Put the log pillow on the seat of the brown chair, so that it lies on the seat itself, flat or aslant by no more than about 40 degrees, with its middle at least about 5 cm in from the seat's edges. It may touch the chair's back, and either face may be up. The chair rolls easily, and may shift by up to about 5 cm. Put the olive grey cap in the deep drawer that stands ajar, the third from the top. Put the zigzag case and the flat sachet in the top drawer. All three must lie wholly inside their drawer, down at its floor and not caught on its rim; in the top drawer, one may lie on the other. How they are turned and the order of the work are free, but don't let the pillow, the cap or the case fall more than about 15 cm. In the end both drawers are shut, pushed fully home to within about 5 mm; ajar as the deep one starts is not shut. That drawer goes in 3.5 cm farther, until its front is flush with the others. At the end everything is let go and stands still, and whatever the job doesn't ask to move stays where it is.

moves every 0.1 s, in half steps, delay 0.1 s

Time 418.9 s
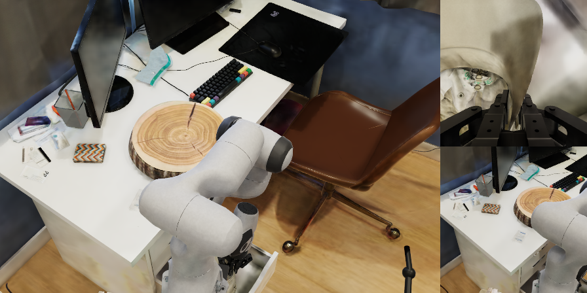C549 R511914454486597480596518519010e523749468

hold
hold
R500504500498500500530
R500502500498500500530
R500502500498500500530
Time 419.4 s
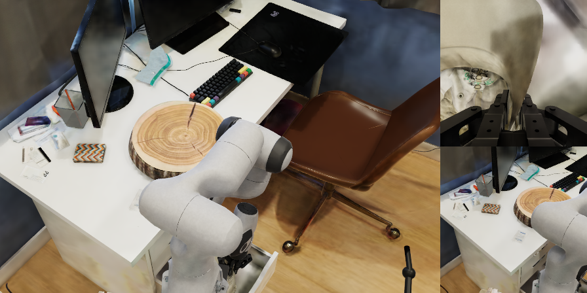C549 R511915454486597479596518519019e523749468

R502498498500500500521
R507458505500500500513
R512420516
R514380512491500505460
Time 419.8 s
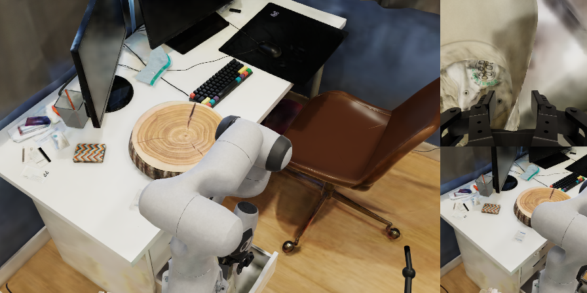C549 R512909455487597480597517519040e523742469

R514374500484500512460
R517378495479500515462
R519380497481500515471
R515380494480500513480
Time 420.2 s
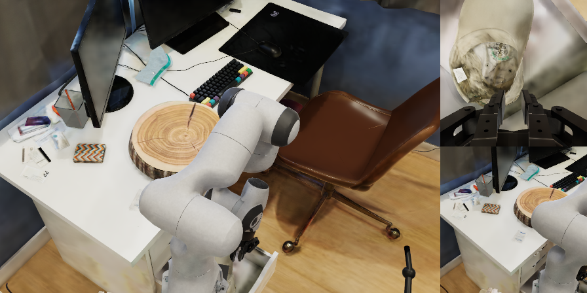C549 R516884455478592468595528516011e524717467

R513380496482500513489
R507428497489500506500
R504476499
R497512493
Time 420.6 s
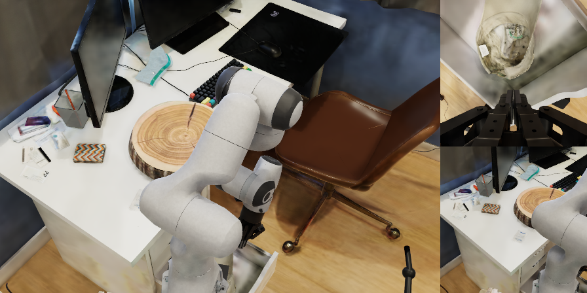C549 R518867455473588461593534513002e523700462

R497508495
R503496505
R500496500
R499502496
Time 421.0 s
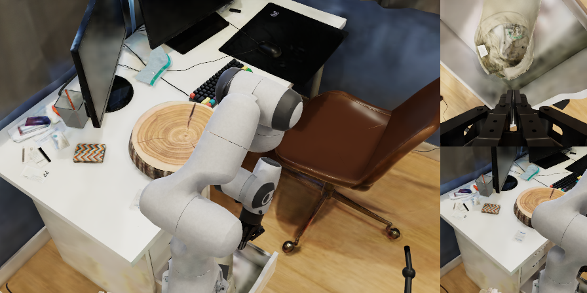C549 R518868455474588461593534513002e523701463

R498502498
hold
hold
hold
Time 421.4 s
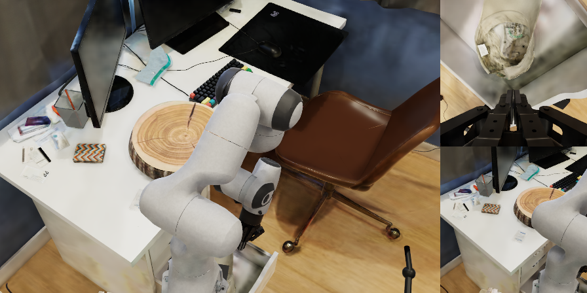C549 R517868455474588461593534513002e524702463

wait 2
R507504495498502502499e509506497
R527514486495512507499e526520492
R553530472490524513499e549540484
R573544461489534520499e574560472
R577550454491540529499e586574459
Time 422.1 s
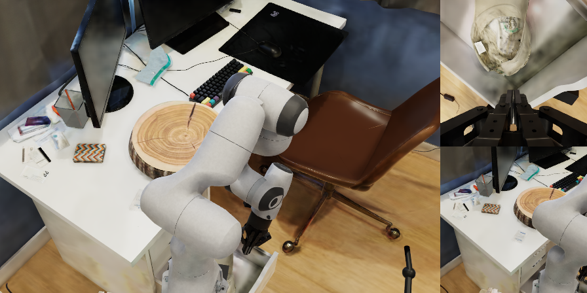C549 R526873449462583460592540497002e531708459

R570550455498546534499e586582447
R570548459506550537499e583586439
R562544466514550537499e574590429
R558540477523548532499e565588424
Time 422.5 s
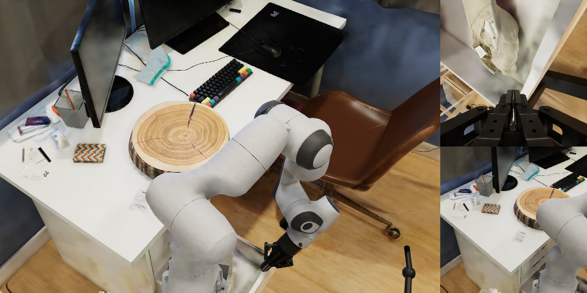C549 R539881440435572476576559471002e546722449

R553534486528544527499e551578425
R546524493529536521499e537568435
R538516500524526514499e522552451
R524508504515514507499e510530473
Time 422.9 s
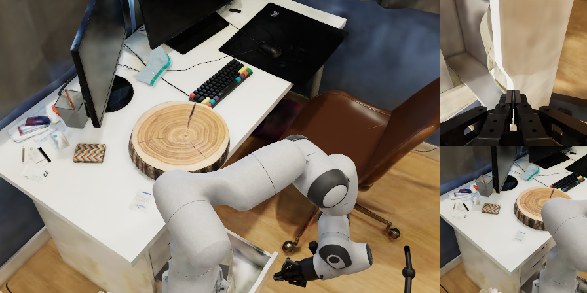C549 R549887436421560510554576464002e556736435

R507502507506506503499e501510494
R497500506
R497500504
hold
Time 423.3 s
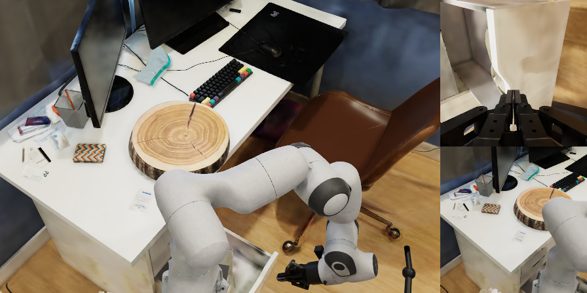C549 R551888436420558516551579465002e557740432

hold
R499500504
hold
R495528507502500498499
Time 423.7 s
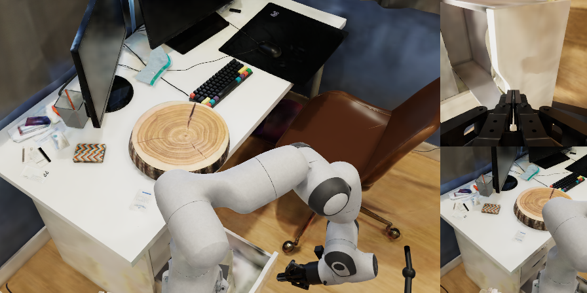C549 R551888436420558516551579465002e557742432

R492556513
R486562514
R486544514
R490512514
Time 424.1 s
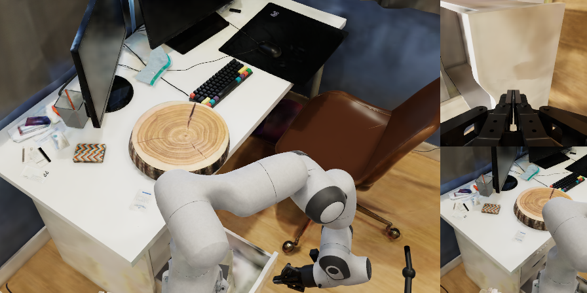C549 R548898438421558516551579466002e556748432

R485502516
R480502513
R480500511
R486498512
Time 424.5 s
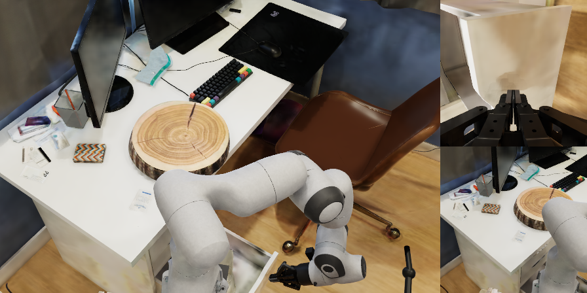C549 R545899441421558516551579466002e556749433

R486496512e503492496
R484498512e503492496
R480498513
R473498518
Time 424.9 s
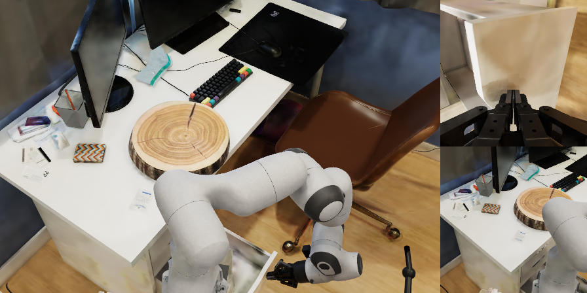C549 R543899443421559517551579466002e556747434

R468498521
R461498526
R457498529
R448498534
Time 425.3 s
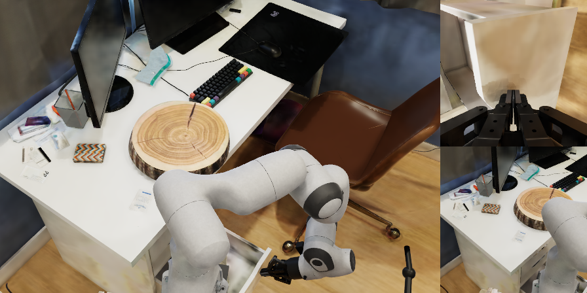C549 R536899447421559516551579466002e555746436

R443498537
R441498539
R441498541
R441498539
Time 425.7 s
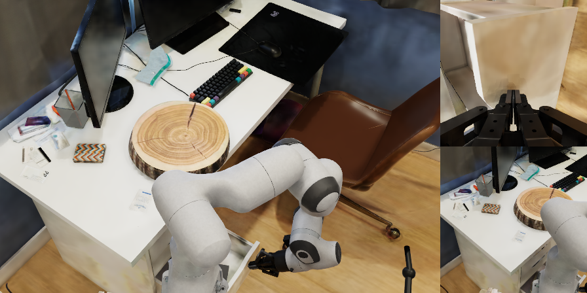C549 R525899455421559516551579466002e552745440

R441498539
R441498541
R441496541
R441496541
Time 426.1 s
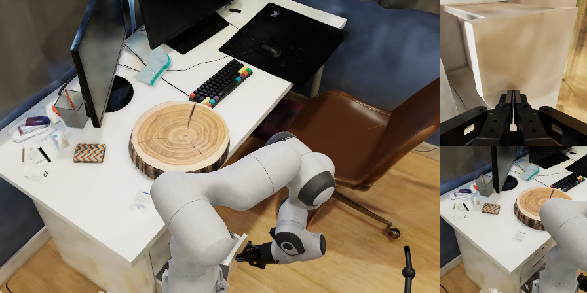C549 R515899461421559516551579466002e550744444

R441496541
R441496541
R441496541
R439498541
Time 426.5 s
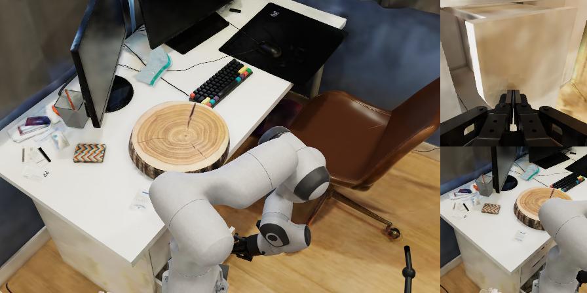C549 R502898470421559516552578466002e547745449

R439498541
R439498541
R441498541
R464498524
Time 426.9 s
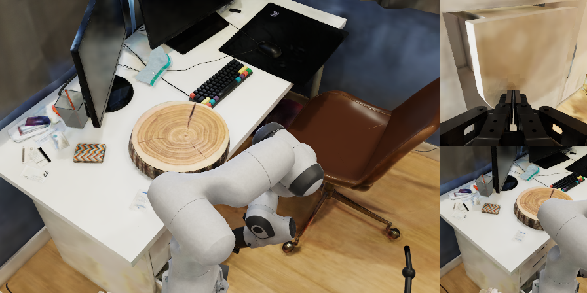C549 R492898477421559516551579466002e544745452

R468498521
R472498520
R466498523
R470498519
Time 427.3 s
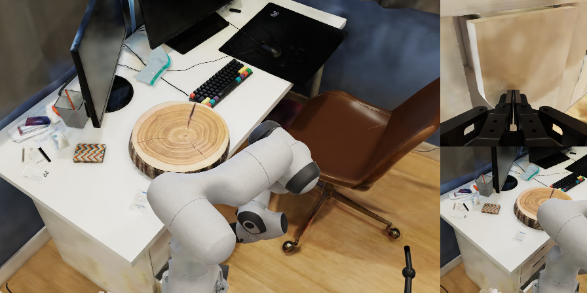C549 R486898481421559516551579465002e542746454

R477498516
R484500512e483500515
R484500514e483500515
R481500515
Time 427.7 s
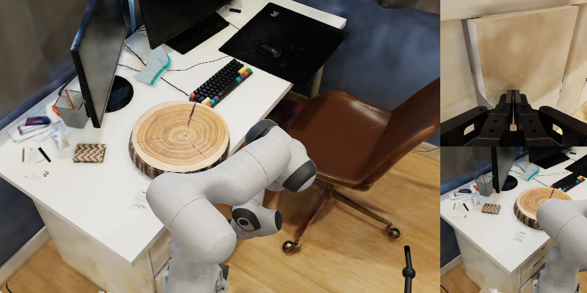C549 R482898484421559517551579465002e539747456

R484500514
R486500510
R486500510
R488500510
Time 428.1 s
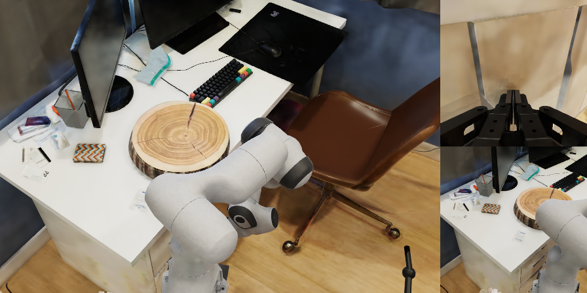C549 R479898485421559516551579465002e538747458

R490500509
R490500509
R490500509
R490500509
R490500509
R490500509
R490500509
R490500509
R512474488509502510499
R534450467515504517499
R527416450520508524540
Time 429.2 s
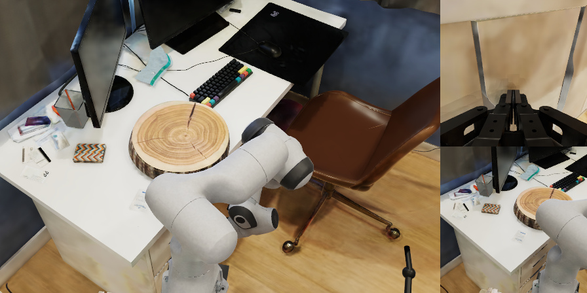C549 R480896484419556518549581468002e540746456

R511404447519508521540
R473398457517504521540
R467404464515502519540
R473402465517504521540
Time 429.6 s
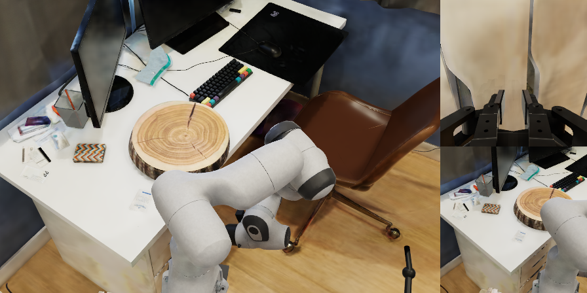C549 R480875474412537530532592479029e552736442

R476402460519508521540
R477402456519506521540
R476402460517506519540
R485440477508502511531
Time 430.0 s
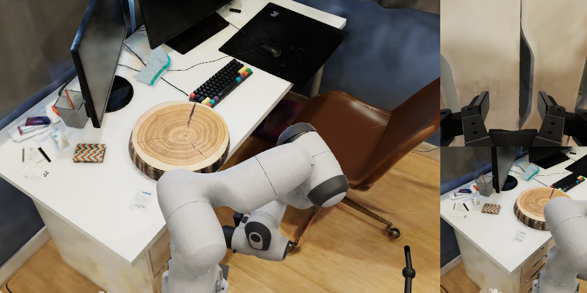C549 R475855466409518538516598490062e557729434

R495480491502500502523
R500506500500496498515
R496504501500498500506
R498500500
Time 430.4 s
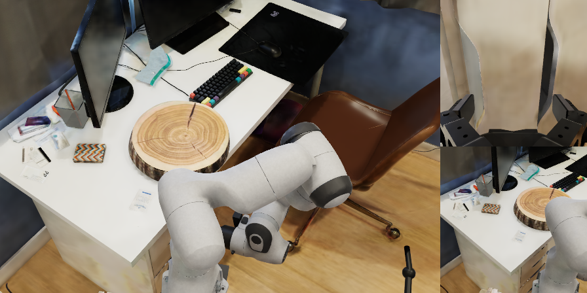C549 R474853465409517538515599491085e557726431

hold
hold
hold
hold
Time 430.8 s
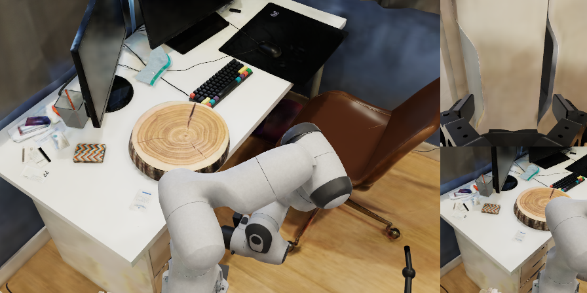C549 R474853465409517539514599491085e557726432

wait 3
R484498510
R468496519498500500500
R464500522
R473504516
R490504511
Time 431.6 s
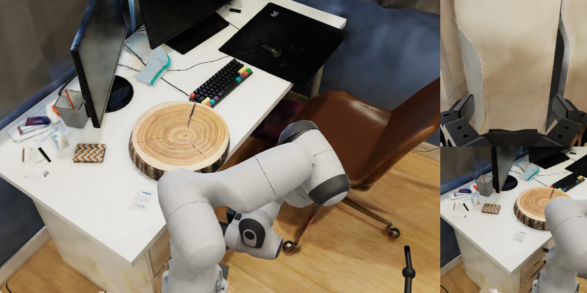C549 R468852469409517538515598490085e557726434

R495504507
R493506505
R493508507
R493508505
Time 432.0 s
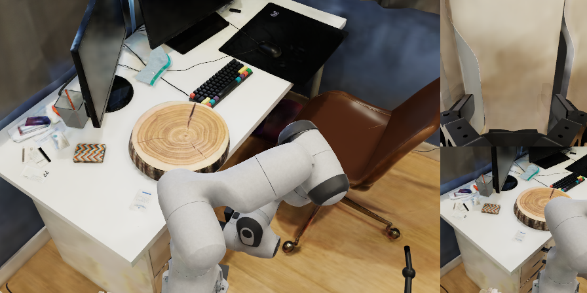C549 R467852469409517538514598490085e556727434

R495508505
R495508507
R493510507
R493512507
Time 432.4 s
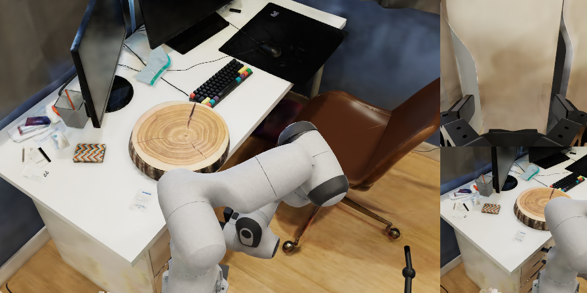C549 R467853470409517538514598490085e556728434

R496510501
R500510502
R502512502
R504516499
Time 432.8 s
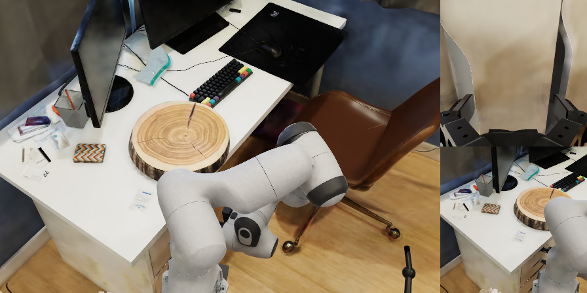C549 R466854470409517538514599491085e556730435

R509520497
R518520491496498497500
R527520484495498495500
R538520476495498493500e504492488
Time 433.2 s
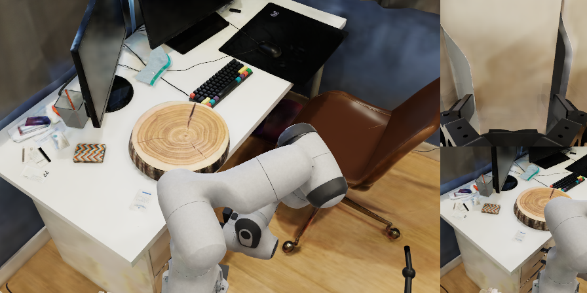C549 R467854469409516537513599491085e556729434

R545520473493498491500e506488487
R554520466493498491500
R561520461494498489500
R568520456492496489500
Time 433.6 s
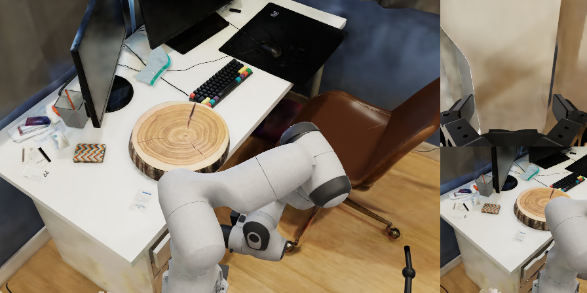C549 R474854465408519536516598489085e557726432

R570520455490496488500
R545520471493498491500
R545522471493498493500
R552522466493496491500
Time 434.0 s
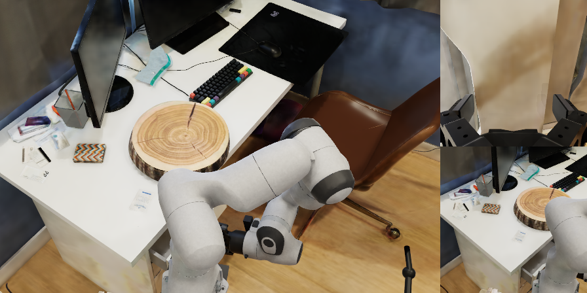C549 R484853458409523533520597486085e557720430

R548522469493496491500
R555522464492498489500
R552522466491498490500
R568522454492494489500
